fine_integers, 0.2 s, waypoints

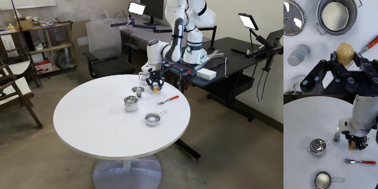R 441 84 76, -8 4 -100, -67 74 8, 44. Camera 1220 1002 799, -49 -69 -54, -81 58 0
44075,8440,7601,11136,-28747,-978,4410

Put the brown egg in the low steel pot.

39125,2991,8765,7783,-30360,-345,377
